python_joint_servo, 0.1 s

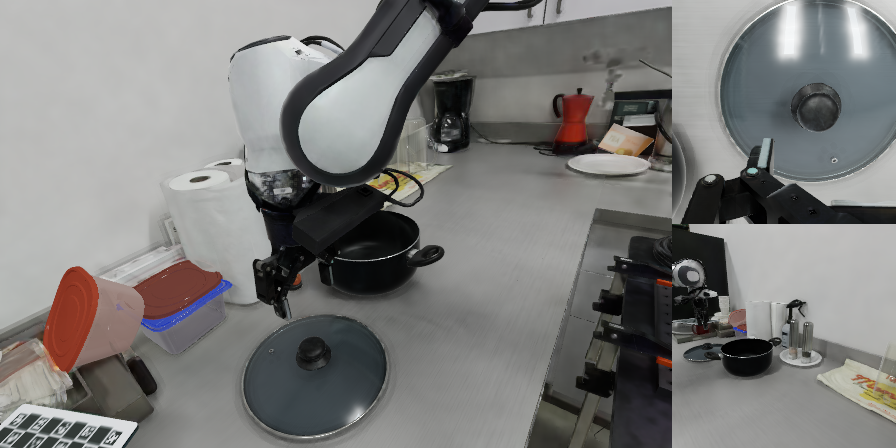R joints 32 34 -1 -103 -1 137 33, 564 336 154, 0 0 -100, 1 100 0, 84. Camera 248 597 473, 61 -66 -44, -77 -63 -12
arm.servo_j([0.552, 0.590, -0.019, -1.803, -0.025, 2.393, 0.575])
arm.gripper.move(0.084)

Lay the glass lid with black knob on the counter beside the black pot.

arm.servo_j([0.552, 0.602, -0.020, -1.790, -0.023, 2.394, 0.574])
